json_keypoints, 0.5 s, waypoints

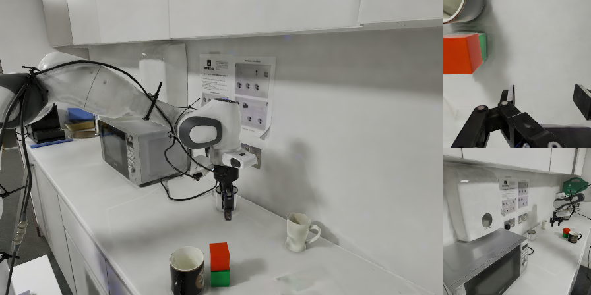R 577 -266 135, 1 -5 -100, 59 81 -4, 70. Camera 84 -779 578, 64 70 -31, 74 -67 2
{"arm": {"points": [576.3, -259.9, 254.6, 550.6, -302.7, 136.5, 603.5, -229.9, 133.0]}}

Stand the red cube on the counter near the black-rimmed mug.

{"arm": {"points": [481.4, -344.1, 250.8, 452.9, -385.5, 130.8, 508.7, -302.2, 130.7]}}
